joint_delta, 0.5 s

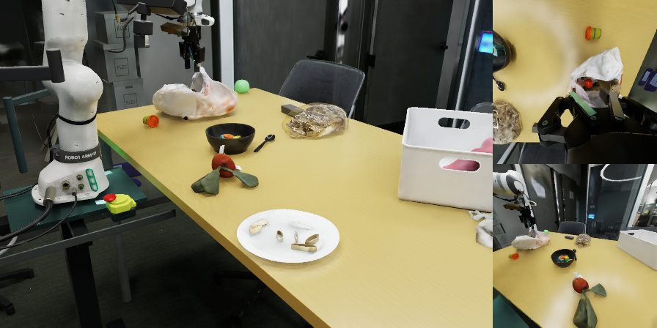R joints 11 4 17 -113 1 119 17, 508 282 216, 1 7 -100, -18 98 7, 58. Camera -214 -1319 540, 48 79 -39, 85 -52 -1

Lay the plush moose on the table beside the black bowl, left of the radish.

R600692535780456411635501
